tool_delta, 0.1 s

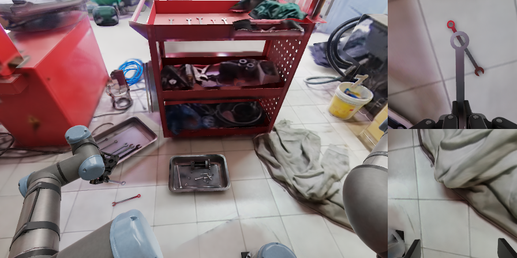R 691 688 352, -38 93 -1, 92 38 3, 88. L -394 807 441, 0 100 -1, -18 -1 -98, 10. Camera 959, 1 73 69, 100 -1 0

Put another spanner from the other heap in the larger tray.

R500500500500500500500 L475466494501500535490
